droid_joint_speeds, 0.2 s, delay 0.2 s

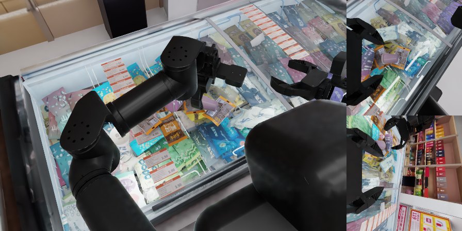R joints 23 -8 -46 -161 -25 63 38, 373 -329 171, 93 26 -26, 27 -96 0, 94. L joints -85 14 -83 -95 -4 28 -82, 427 -109 89, 0 -22 -98, -62 77 -17, 94. Camera 55 204 757, 46 -23 -86, -45 -89 0

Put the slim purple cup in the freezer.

[0.00, 0.00, 0.00, 0.00, 0.00, 0.00, 0.00, 0.00, -0.04, 0.00, -0.04, 0.00, 0.05, 0.00, 0.03, 0.00]
